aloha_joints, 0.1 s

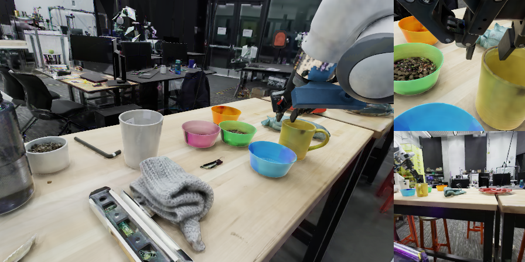R joints -13 -45 27 -157 -9 136 52, 408 21 116, 38 -35 -86, -61 -79 5, 36. Camera 118 571 295, 71 -58 -39, -60 -80 8
[-0.225, -0.789, 0.478, -2.743, -0.158, 2.378, 0.905, 0.41]

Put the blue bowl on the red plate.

[-0.187, -0.835, 0.434, -2.690, -0.141, 2.262, 0.855, 0.42]
